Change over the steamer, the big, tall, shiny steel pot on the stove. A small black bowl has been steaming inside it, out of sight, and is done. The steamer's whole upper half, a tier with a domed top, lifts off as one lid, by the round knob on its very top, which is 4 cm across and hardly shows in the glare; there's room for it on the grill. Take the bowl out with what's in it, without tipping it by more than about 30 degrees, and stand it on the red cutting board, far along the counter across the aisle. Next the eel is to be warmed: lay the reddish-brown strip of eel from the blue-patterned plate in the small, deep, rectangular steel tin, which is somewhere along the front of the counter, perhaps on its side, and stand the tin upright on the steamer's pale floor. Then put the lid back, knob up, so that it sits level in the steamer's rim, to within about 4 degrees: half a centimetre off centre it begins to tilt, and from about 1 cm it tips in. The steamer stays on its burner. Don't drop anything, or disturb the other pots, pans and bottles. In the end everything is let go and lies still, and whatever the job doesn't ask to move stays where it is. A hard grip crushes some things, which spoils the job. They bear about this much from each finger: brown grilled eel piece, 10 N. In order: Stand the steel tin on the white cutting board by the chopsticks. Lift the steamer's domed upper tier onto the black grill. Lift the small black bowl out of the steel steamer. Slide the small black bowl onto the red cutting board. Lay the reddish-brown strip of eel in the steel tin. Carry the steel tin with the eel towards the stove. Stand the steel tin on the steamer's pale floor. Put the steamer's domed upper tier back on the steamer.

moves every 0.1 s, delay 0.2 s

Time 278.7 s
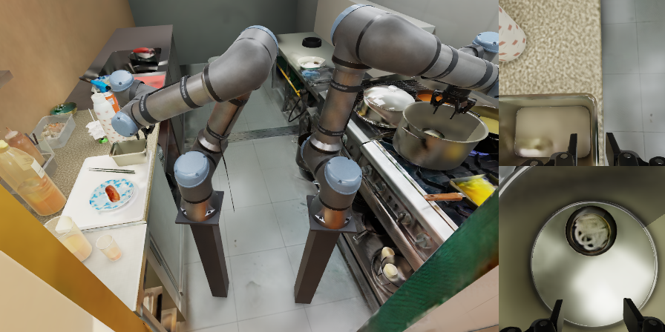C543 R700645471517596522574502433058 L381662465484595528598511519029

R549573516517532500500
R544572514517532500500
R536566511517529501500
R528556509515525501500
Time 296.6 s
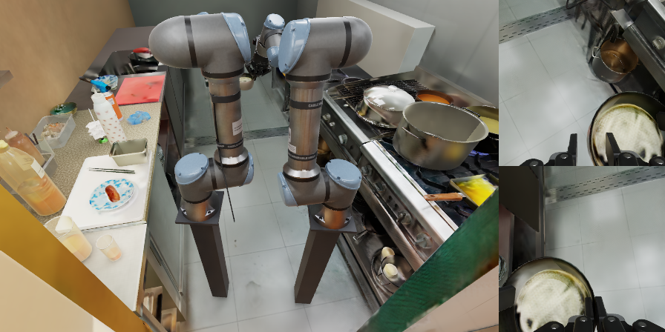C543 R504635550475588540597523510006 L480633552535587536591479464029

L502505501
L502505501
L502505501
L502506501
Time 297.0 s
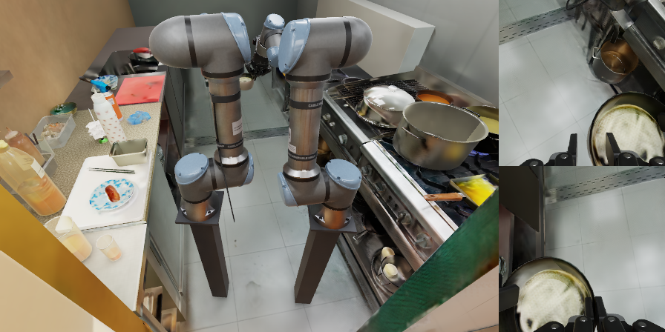C543 R504636550475588539597523510006 L480634552535586536591479464029

L501505501500500500470
L501504501500500500470
L500503500500500500470
L500503500
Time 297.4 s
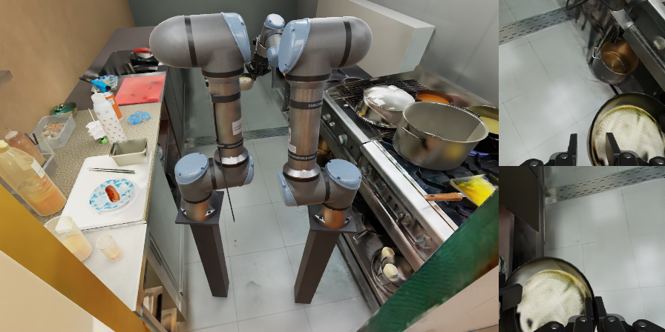C543 R504636550475588539597523510006 L481635552535586537591479464029

L500502500500500500481
L500502500500500500494
L501502500500500500494
L501501500500500500494
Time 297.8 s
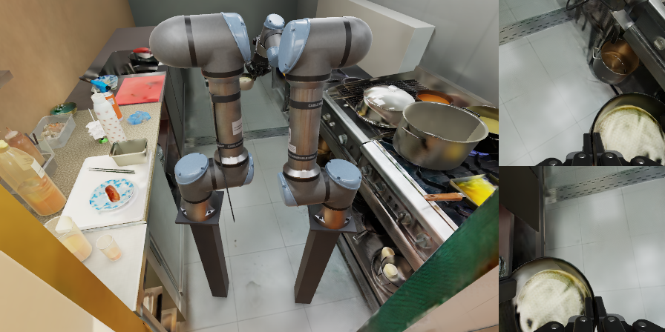C543 R504636550475588539597523510006 L481635553535586537591479464006

hold
hold
hold
hold
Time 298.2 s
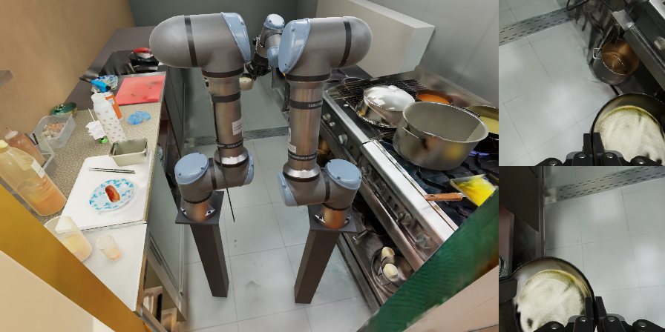C543 R504636550475588539597523510006 L481635553535586537591479464006

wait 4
R499499500500500500522
R500499500500500500522
R500499500500500500522
R500499500500500500522
R501500500500500500513
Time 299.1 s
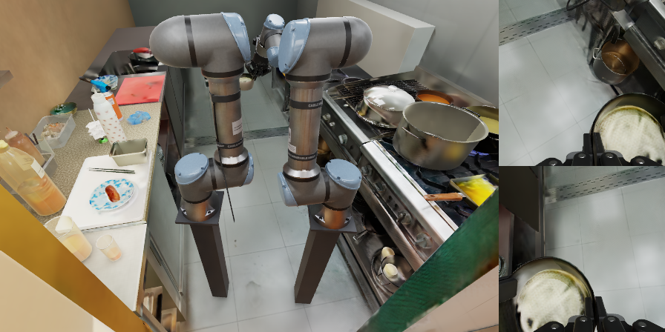C543 R503635550474588539597524510015 L481636553535586537591479464006

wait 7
R501495498499500498500
R502489496497499496500
R503484494496499494500
R503480493495499493500
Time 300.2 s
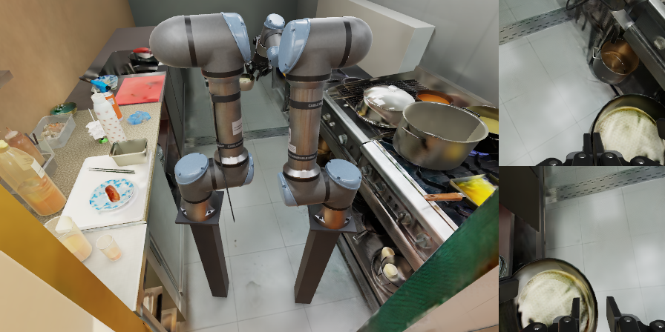C543 R504635550475589539597523510028 L481635553535586537591479464005

R503478493495499492500
R503477492494499492500
R504476492494498491500
R504477492494498492500
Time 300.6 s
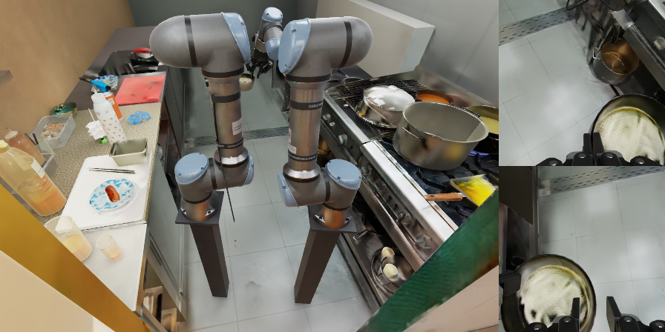C543 R505631548480592534598518510028 L481635553535586537591479464005

R503482494496499494500
R502488496497499496500
R500493498
R500496500
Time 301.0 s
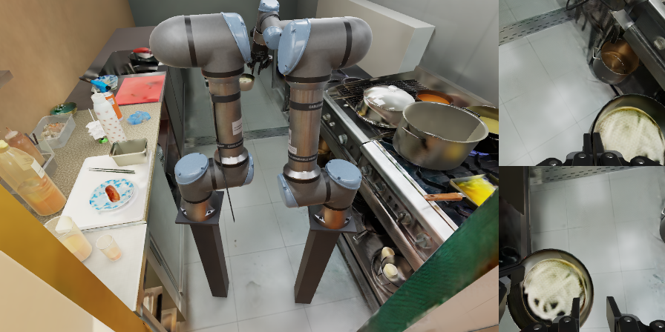C543 R506626546485594530599512510028 L481635553535586537591479464005

R499498500
hold
hold
hold
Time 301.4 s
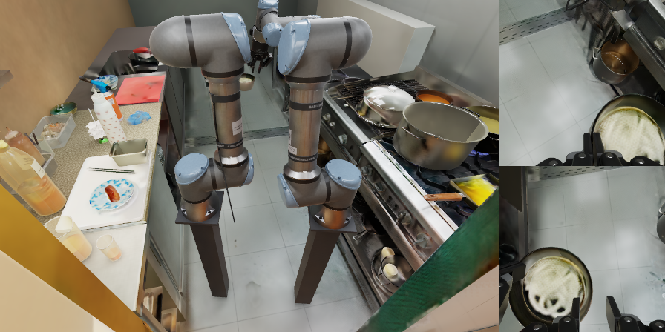C543 R506625546486595529599511510028 L481635553535586537591479464005

L495501504499499500494
L482501518499495500494
L461501538498489500494
L434503561497481500494
L405506583496473501494
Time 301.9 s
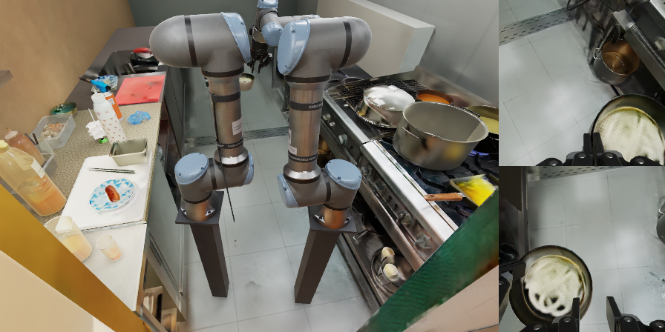C543 R506625546486595529599511510028 L480635554534586537591479465005

L418506570497477501494
L396511581496472501494
L373517589496467501494
L393515572497472500494
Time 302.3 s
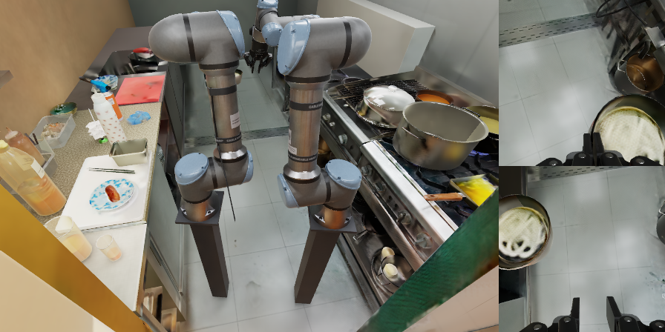C543 R506625546486595529599511510028 L462636571527588540596479482005

L367524579497466500494
L399520556498475500494
L370529562498468500494
L400523545498476500494
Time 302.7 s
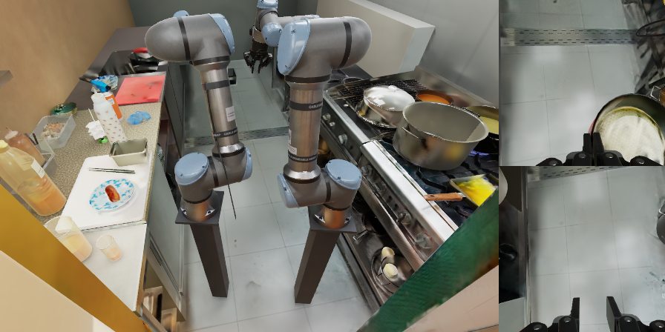C543 R506625546486595529599511510028 L431640592514589543597479511005

L368534550499469500494
L398528536499476500494
L368539538499469500494
L398531527499476500494
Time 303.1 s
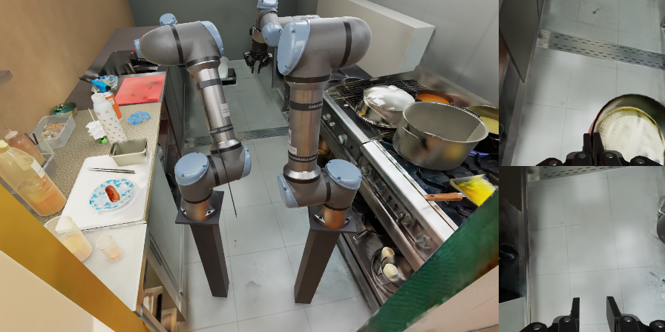C543 R506625546486595529599511510028 L404647605504589544592479533005

L371542526500470500494
L401533517500477500494
L378543514501471500494
L365551507501468500494
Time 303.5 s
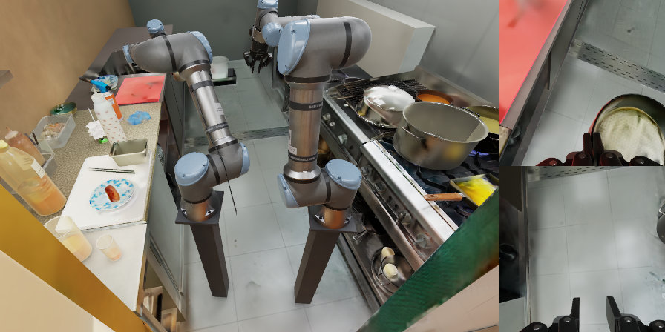C543 R506625546486595529599511510028 L376655612494590544582480553005

L389543504501473500494
L385547498501472500494
L392546492501474500494
L401543489501476501494
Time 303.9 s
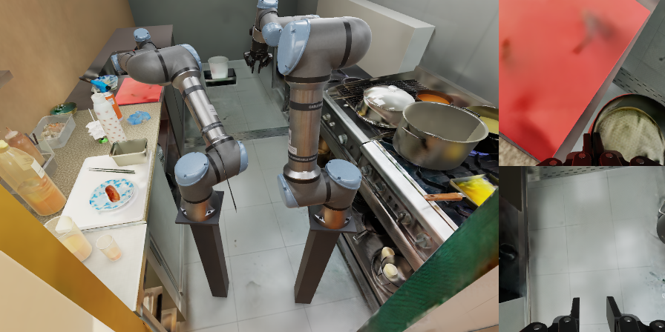C543 R506625546486595529599511510028 L348665615483589542568479571005

L420536489501481501494
L446525491501487500494
L468516494501492500494
L483509496501496500494
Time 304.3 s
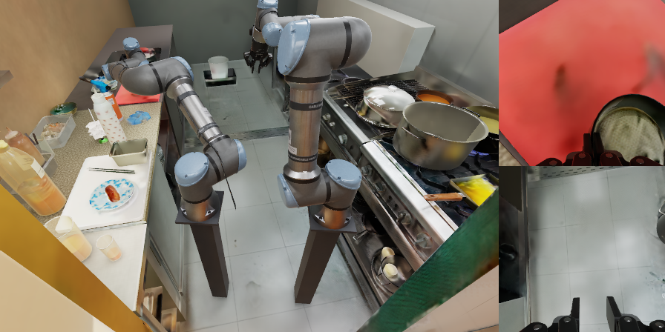C543 R506625546486595529599511510028 L326675613475589539554479582005

L491505498
L495503499
L497502499
L498502499
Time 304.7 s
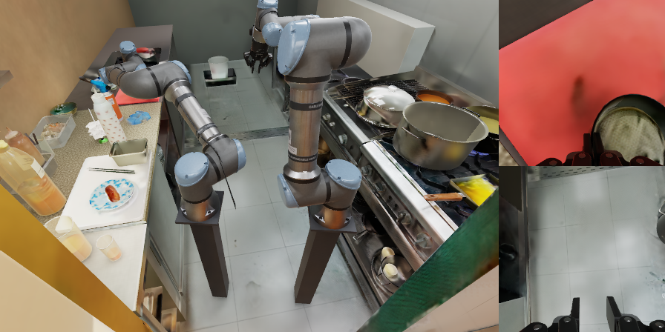C543 R506625546486595529599511510028 L322676612474588539551478583005

hold
hold
hold
hold
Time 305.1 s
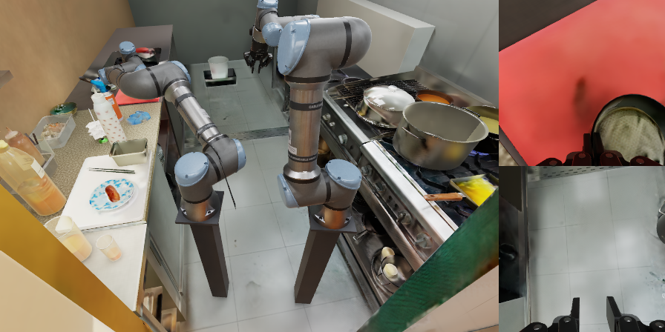C543 R506625546486595529599511510028 L322677612474588539551478583005

hold
L501502500
L501503500
L501504500501500501494
L501505501
L501505501
L501503501
L501502501501500501494
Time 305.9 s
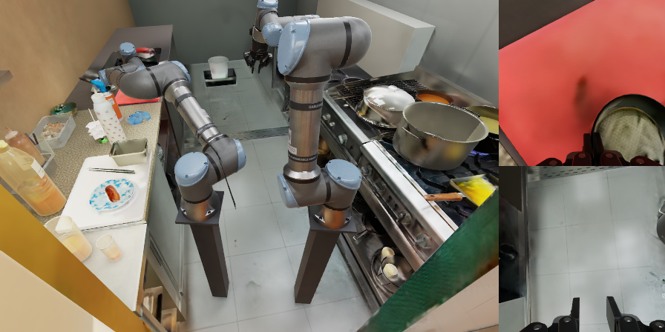C543 R506625546486595529599511510028 L322678612474588539551478583005

L501502501
L501502501501500501494
L501502501
L501502501502500501494
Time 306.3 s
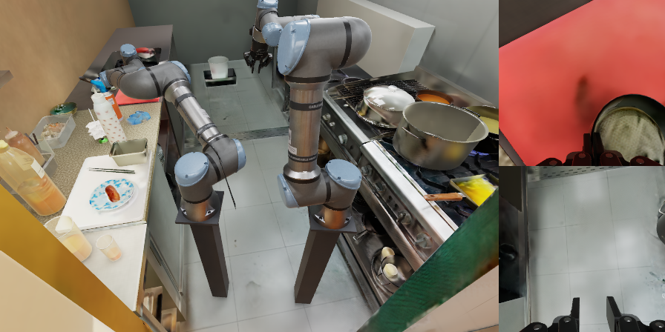C543 R506625546486595529599511510028 L321679612473588540551478583005

L501502501
hold
L501500501502500502494
L500499501
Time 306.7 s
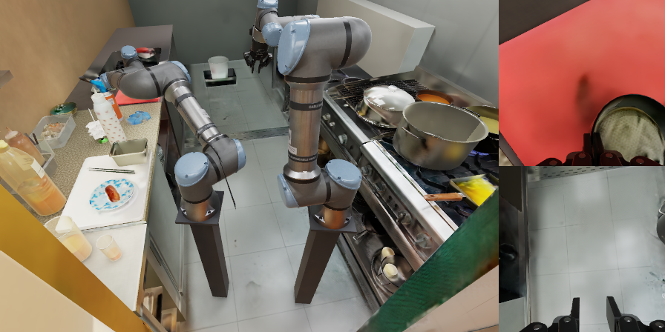C543 R506625546486595529599511510028 L322681612473587541551477583005

hold
hold
L501498500
L501498500
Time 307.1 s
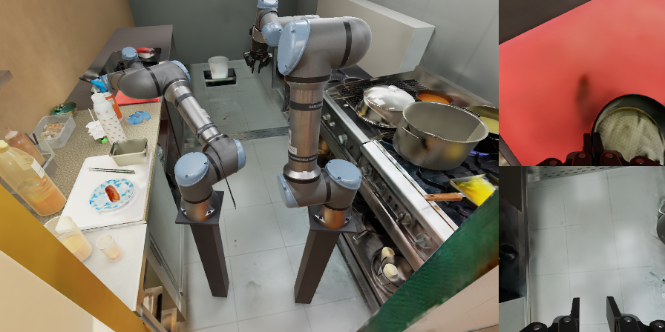C543 R506625546486595529599511510028 L321682612472586542551477583005

L501497500
L501497501
L501498501
L500498501
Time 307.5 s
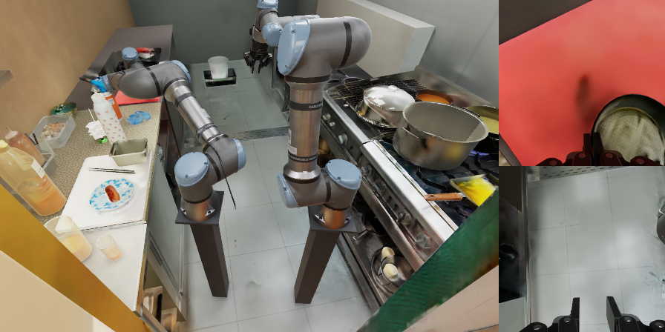C543 R506625546486595529599511510028 L322682612471586542551477583005

hold
L499499500500500500520
L499499500500500500520
L499500500500500500520
L500500500500500500520
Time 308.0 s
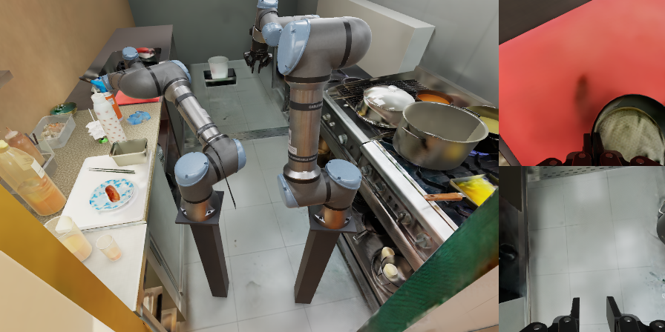C543 R506625546486595529599511510028 L322681612471586542551477583005

L500501500500500500513
hold
hold
hold
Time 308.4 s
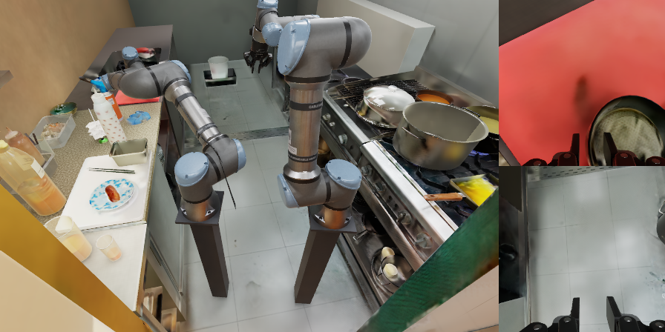C543 R506625546486595529599511510028 L322681612471586542551477583025

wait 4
L502496497500500500522
L503490495500500500522
L505484493500500500522
L504482493500500500522
L504480493500500500512
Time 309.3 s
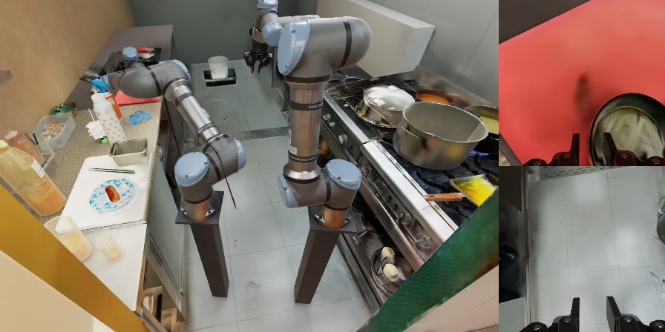C543 R506625546486595529599511510028 L322680612471586542551477583035

L505480492
L505479492
L505478492
L504483494
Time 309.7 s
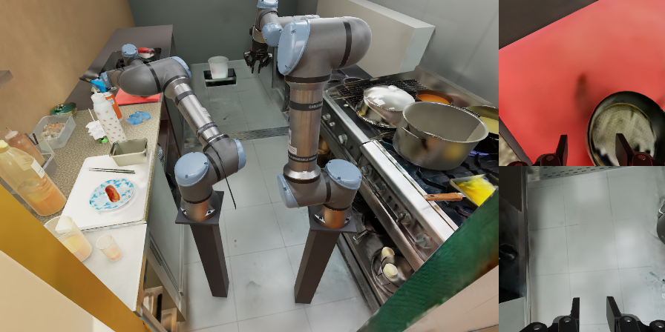C543 R506625546486595529599511510028 L324676610471586542551477583047

L502487495
L501492497
L500495498
L500496499
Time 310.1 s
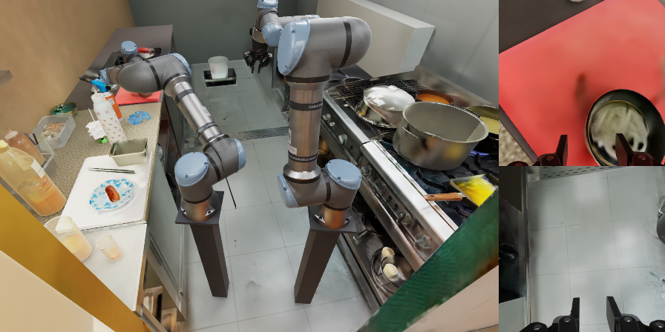C543 R506625546486595529599511510028 L325673609471586542551477583047

L499497499
L499497499
L499498500
hold
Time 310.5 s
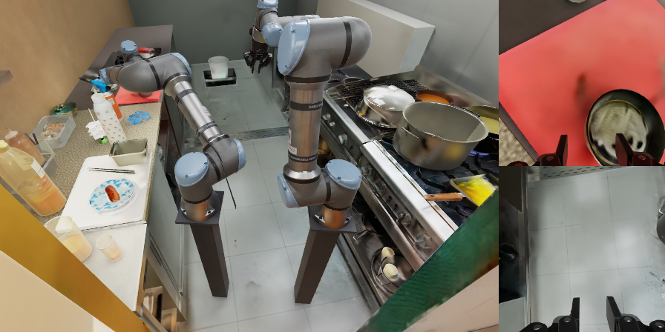C543 R506625546486595529599511510028 L325672608471586542551477583047

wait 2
L501496497
L505488487497501499500
L512474471494503498500
L521459451490505497500
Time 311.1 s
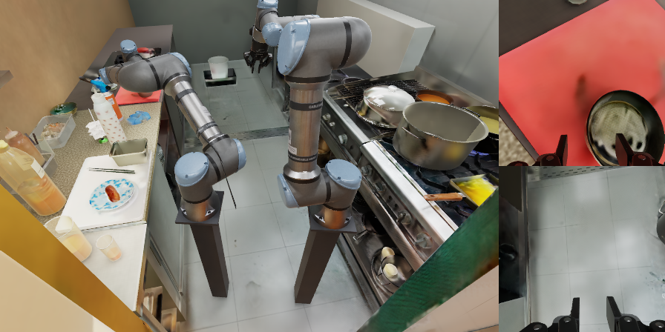C543 R506625546486595529599511510028 L324671608471586542551477583047

L532445429487507496500
L545434407484509495500
L538447422487508496500
L549444407485509495500
